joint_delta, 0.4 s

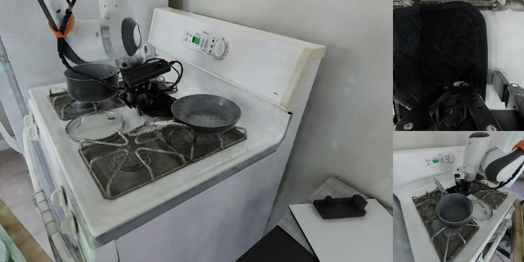R joints -27 20 39 -131 -38 153 -36, 551 121 16, 18 -5 -98, -96 23 -19, 34. Camera 68 -461 420, 68 50 -55, 62 -78 6

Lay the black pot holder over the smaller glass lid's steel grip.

R504508493501490506506466
